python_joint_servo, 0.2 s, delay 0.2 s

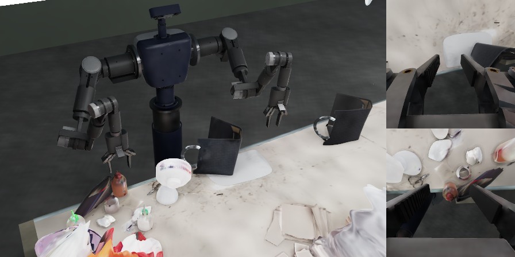R joints -42 63 87 -102 38 148 16, 458 -421 205, -2 -1 -100, -3 -100 1, 74. L joints -152 -104 97 -79 -7 142 -9, 559 316 272, -2 -8 -100, -21 -97 8, 43. Camera 1723 -726 1282, -73 38 -56, 46 89 0
right.servo_j([-0.737, 1.097, 1.513, -1.780, 0.661, 2.578, 0.285])
right.gripper.move(0.074)
left.servo_j([-2.654, -1.812, 1.694, -1.377, -0.128, 2.473, -0.153])
left.gripper.move(0.043)

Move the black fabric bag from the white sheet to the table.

right.servo_j([-0.741, 1.099, 1.515, -1.787, 0.662, 2.581, 0.289])
left.servo_j([-2.559, -1.917, 1.842, -1.575, -0.319, 2.545, -0.181])
left.gripper.move(0.045)
